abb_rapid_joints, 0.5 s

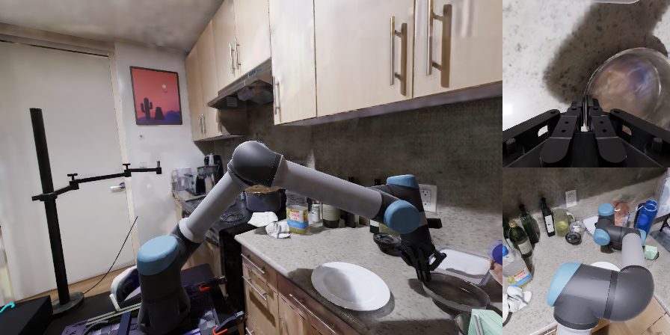R joints -213 -46 68 -120 -100 -39, 713 -357 51, 1 -22 -98, 9 -97 22, 3. Camera 22 -658 468, 42 90 -10, 90 -43 -6
MoveAbsJ [-213.2,-45.6,67.7,-119.7,-100.1,-38.9], vmax, fine, tool0;
g_MoveTo 3.4;

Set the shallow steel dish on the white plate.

MoveAbsJ [-213.2,-46.0,66.9,-118.9,-100.2,-38.8], vmax, fine, tool0;
g_MoveTo 0.1;
